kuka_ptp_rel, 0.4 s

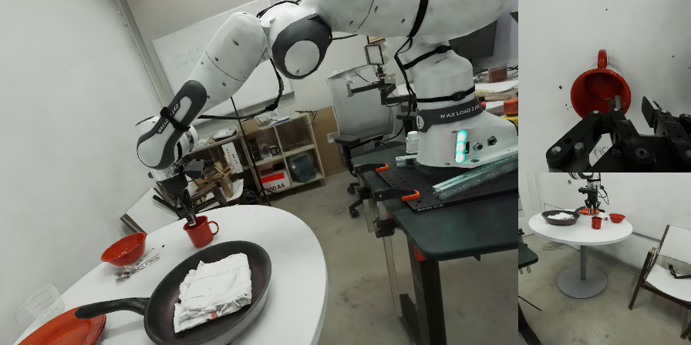R joints 19 68 -34 -62 35 122 -29, 764 -29 116, 0 -3 -100, -25 97 -3, 33. Camera 351 672 445, 19 -93 -31, -95 -10 -30

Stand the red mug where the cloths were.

PTP_REL {A1 0.06, A2 0.00, A3 -0.06, A4 0.03, A5 0.05, A6 -0.02, A7 0.00}
GRIP(32.2)
